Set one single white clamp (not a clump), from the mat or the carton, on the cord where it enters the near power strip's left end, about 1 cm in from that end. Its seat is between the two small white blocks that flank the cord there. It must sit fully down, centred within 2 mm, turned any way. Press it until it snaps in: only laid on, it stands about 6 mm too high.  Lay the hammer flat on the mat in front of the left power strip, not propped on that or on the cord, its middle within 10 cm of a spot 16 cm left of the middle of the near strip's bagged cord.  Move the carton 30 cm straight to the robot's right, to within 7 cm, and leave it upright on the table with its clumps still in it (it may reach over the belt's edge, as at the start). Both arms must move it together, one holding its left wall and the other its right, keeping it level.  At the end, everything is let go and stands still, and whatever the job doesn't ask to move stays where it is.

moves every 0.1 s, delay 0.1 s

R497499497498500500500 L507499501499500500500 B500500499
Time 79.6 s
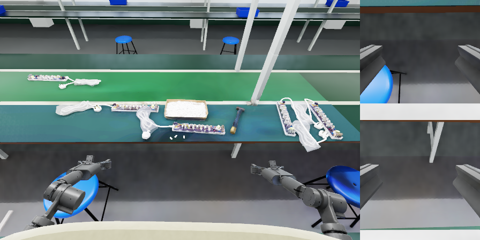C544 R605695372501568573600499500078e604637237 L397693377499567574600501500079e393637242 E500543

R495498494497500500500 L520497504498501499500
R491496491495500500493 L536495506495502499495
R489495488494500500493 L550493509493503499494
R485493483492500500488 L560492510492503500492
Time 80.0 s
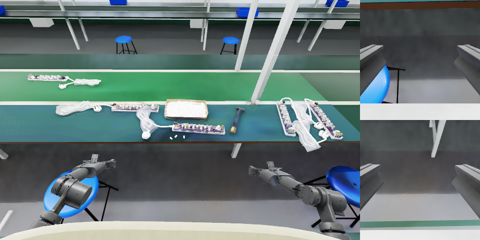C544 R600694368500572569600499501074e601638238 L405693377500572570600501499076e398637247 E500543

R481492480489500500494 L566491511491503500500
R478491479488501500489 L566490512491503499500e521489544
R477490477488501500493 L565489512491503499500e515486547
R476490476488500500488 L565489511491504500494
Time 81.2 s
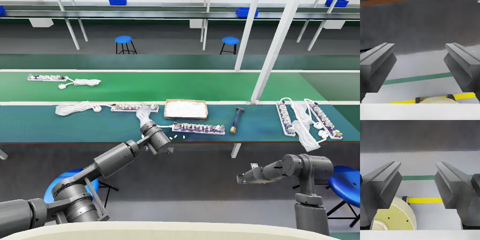C544 R575683344499594533600501500040e584635255 L475687387504593537599500489059e429607298 E500543

L507495502e499493506
L504497501
R502500500 L504497501
R502500501 L504497500
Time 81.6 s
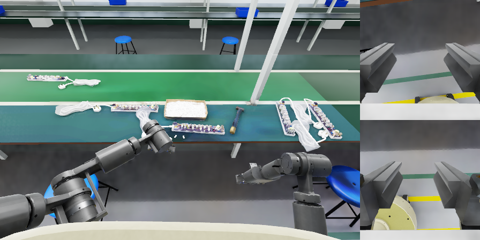C544 R574683343500595531600501499038e583634256 L477687387504593536599500488059e429604301 E500543

L504497500
L502498500
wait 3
B504498498
B509496495
B513494494
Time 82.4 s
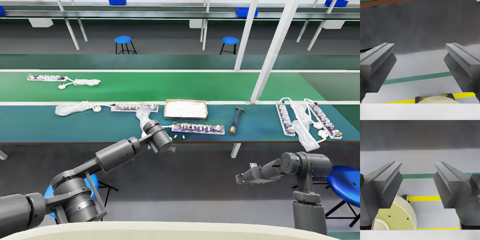C544 R574683343500595531600500499038e583634256 L478687387504593536599500488059e429604302 E500543

B516493493
B517492492
B518492492
B518492492
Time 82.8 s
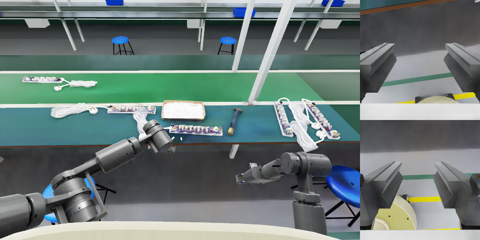C544 R574683343500595531600500499038e583634256 L478687387504593537599500488059e429604301 E500543

B518492492
B518492492
B517492492
B517493492
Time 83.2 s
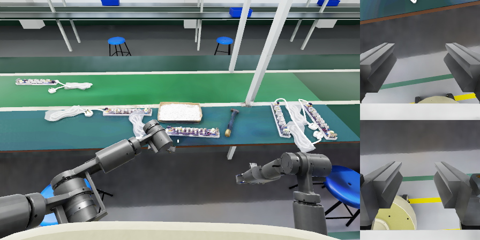C544 R574683343500595531600500499038e583634256 L478687387504593537599500488059e429604301 E500543

B517493492
B517493492
B517492492
B518492492
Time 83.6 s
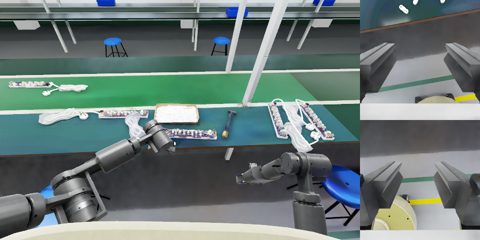C544 R574683343500595531600500499038e583634256 L478687387504593537599500488059e429604301 E500543

B518492492
B518492492
B518492492
B517492492
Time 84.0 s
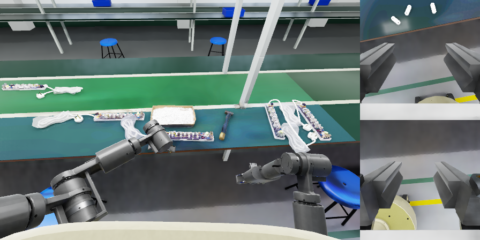C544 R574683343500595531600500499038e583634256 L478687387504593537599500488059e429604301 E500543

B517492492
B517492492
B517492492
B518492492
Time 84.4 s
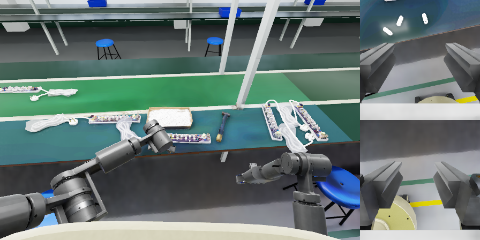C544 R574683343500595531600500499038e583634256 L478687387504593537599500488059e429604301 E500543

B518492492
B518492492
B517492492
B517492492
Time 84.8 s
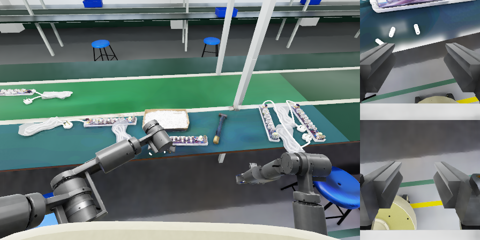C544 R574683343500595531600500499038e583634256 L478687387504593537599500488059e429604301 E500543

B517493492
B517493492
B518493492
B518492492
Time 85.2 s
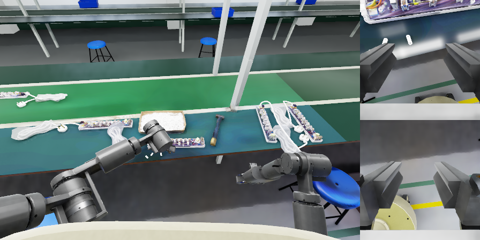C544 R574683343500595531600500499038e583634256 L478687387504593537599500488059e429604301 E500543

B518492492
B517492492
B517492492
B517492492
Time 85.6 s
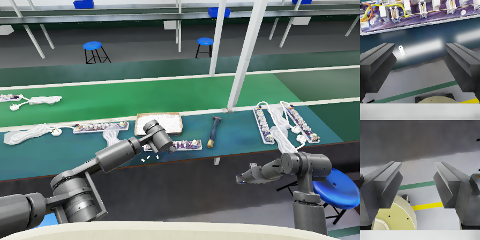C544 R574683343500595531600500499038e583634256 L478687387504593537599500488059e429604301 E500543

B517492492
B518492492
B518492492
B518492492
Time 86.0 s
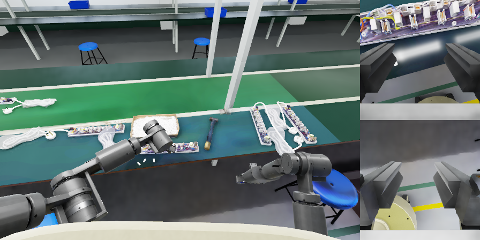C544 R574683343500595531600500499038e583634256 L478687387504593537599500488059e429604301 E500543

B518492492
B517493492
B517493492
B517493492
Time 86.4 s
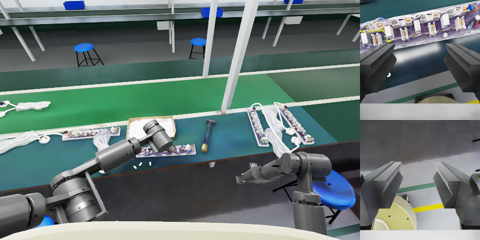C544 R574683343500595531600500499038e583634256 L478687387504593537599500488059e429604301 E500543

B517492492
B518492492
B518492492
B518492492
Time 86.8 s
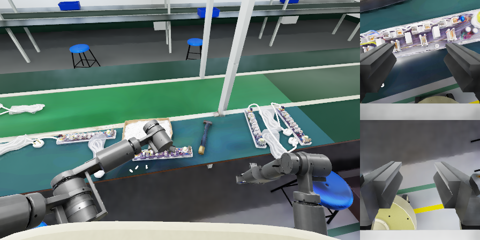C544 R574683343500595531600500499038e583634256 L478687387504593537599500488059e429604301 E500543

B517492492
B517492492
B517492492
B517492492
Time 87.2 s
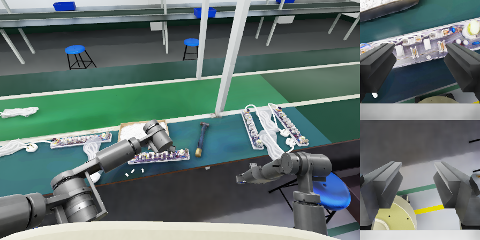C544 R574683343500595531600500499038e583634256 L478687387504593537599500488059e429604301 E500543

B518493492
B518493492
B518493492
B518492492
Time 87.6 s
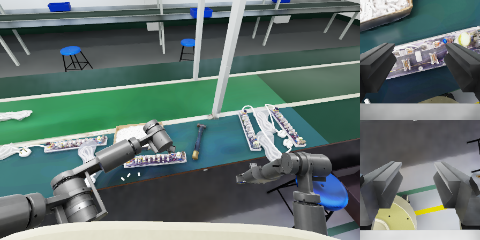C544 R574683343500595531600500499038e583634256 L478687387504593537599500488059e429604301 E500543

B517492492
B517492492
B517492492
B517492492
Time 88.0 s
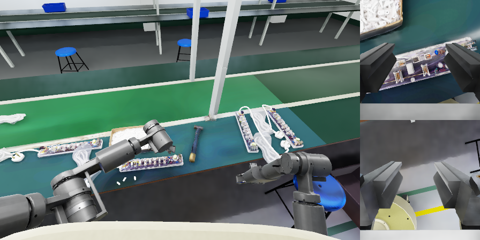C544 R574683343500595531600500499038e583634256 L478687387504593537599500488059e429604301 E500543

B518492492
B518492492
B518493492
B518493492
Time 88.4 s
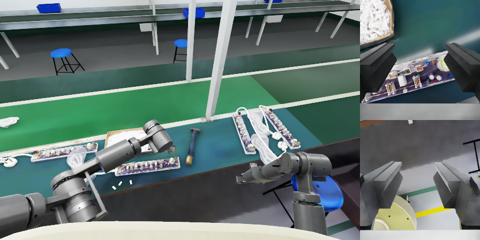C544 R574683343500595531600500499038e583634256 L478687387504593537599500488059e429604301 E500543

B517493492
B517492492
B517492492
B517492492
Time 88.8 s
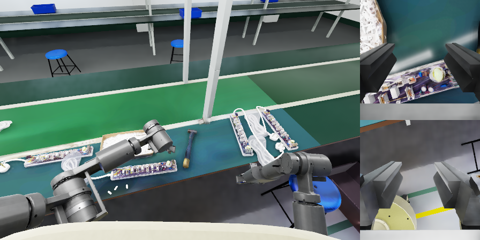C544 R574683343500595531600500499038e583634256 L478687387504593537599500488059e429604301 E500543

B518492492
B518492492
B518492492
B518492492
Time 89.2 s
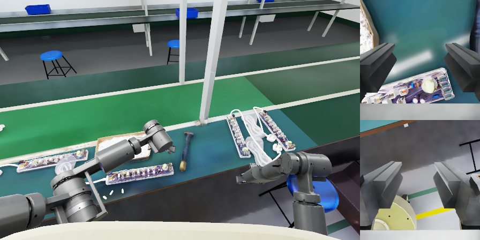C544 R574683343500595531600500499038e583634256 L478687387504593537599500488059e429604301 E500543

B517493492
B517493492
B517493492
B517492492
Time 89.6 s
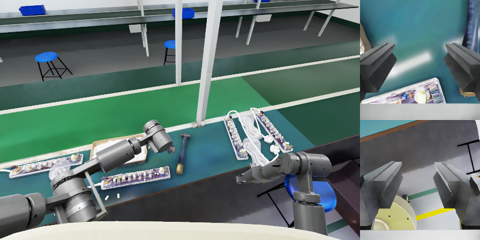C544 R574683343500595531600500499038e583634256 L478687387504593537599500488059e429604301 E500543

B518492492
B518492492
B518492492
B518493492
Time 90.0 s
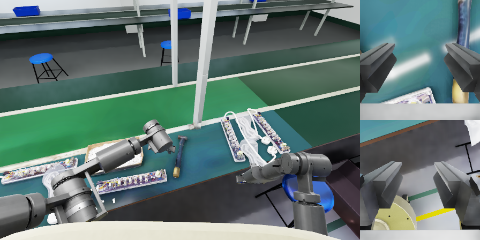C544 R574683343500595531600500499038e583634256 L478687387504593537599500488059e429604301 E500543

B517493492
B517493492
B517492492
B518492492
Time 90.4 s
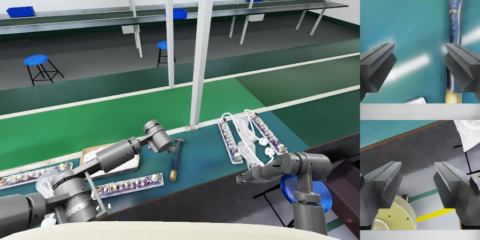C544 R574683343500595531600500499038e583634256 L478687387504593537599500488059e429604301 E500543

B518492492
B518492491
B518492492
B517492492
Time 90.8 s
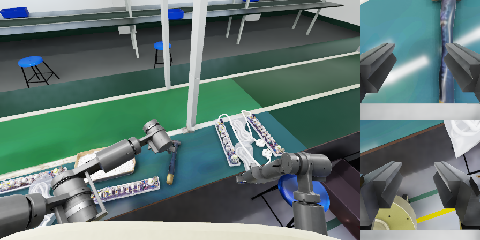C544 R574683343500595531600500499038e583634256 L478687387504593537599500488059e429604301 E500543

B517493492
B517493492
B518493492
B518492492
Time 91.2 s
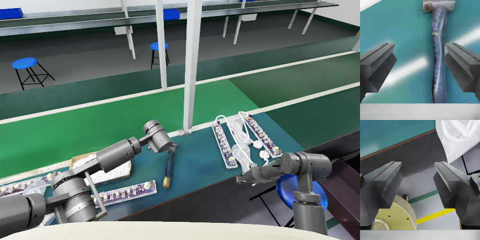C544 R574683343500595531600500499038e583634256 L478687387504593537599500488059e429604301 E500543

B518492492
B518492492
B513494494
B508497496
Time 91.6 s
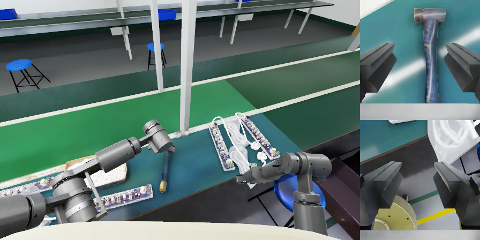C544 R574683343500595531600500499038e583634256 L478687387504593537599500488059e429604301 E500543

hold
hold
hold
hold
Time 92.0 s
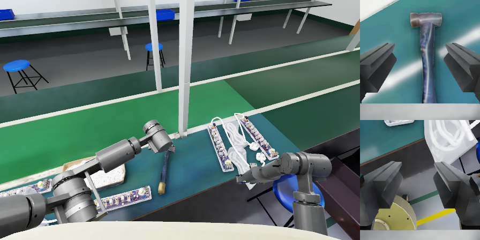C544 R574683343500595531600500499038e583634256 L478687387504593537599500488059e429603302 E500543

L504509499499500500493
L508518498499499500493
L509519498500499500489
L508520497500499500495
L505510499
